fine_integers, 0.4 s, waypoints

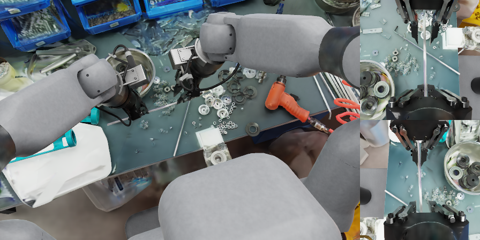R 416 -79 152, 0 34 -94, 100 2 1, 24. L 411 11 135, 1 -31 -95, -100 -3 0, 6. Camera 59 27 1076, 30 -10 -95, -31 -95 0
41595,-7946,15177,-20191,-20544,-3632,2355,41119,1119,13538,20839,-20200,3340,567

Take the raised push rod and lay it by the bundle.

41353,-7028,12888,-20029,-20604,-3487,0,41126,1121,13536,20853,-20193,3338,0
